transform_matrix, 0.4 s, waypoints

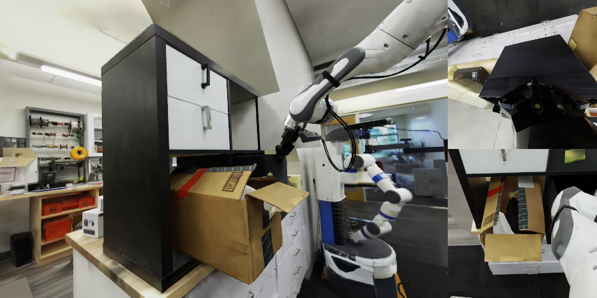R 622 -306 333, 49 -22 -84, 27 96 -9, 1. Camera 367 522 356, 57 -82 6, -82 -57 -5
matrix: -0.830 0.267 0.490 0.622 0.182 0.959 -0.216 -0.306 -0.528 -0.090 -0.844 0.333; gripper: 0.001

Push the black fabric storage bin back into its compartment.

matrix: -0.805 0.248 0.538 0.704 0.149 0.964 -0.222 -0.317 -0.574 -0.099 -0.813 0.336; gripper: 0.000
